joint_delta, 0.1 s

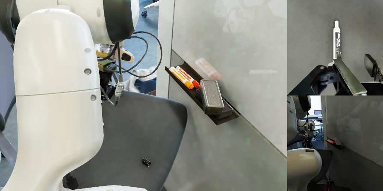R joints 27 37 -8 -96 22 108 25, 504 265 60, -46 13 -88, 27 96 0, 44. Camera -151 -167 765, 70 27 -66, 36 -93 0

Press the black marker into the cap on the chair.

R468558506555516438473499
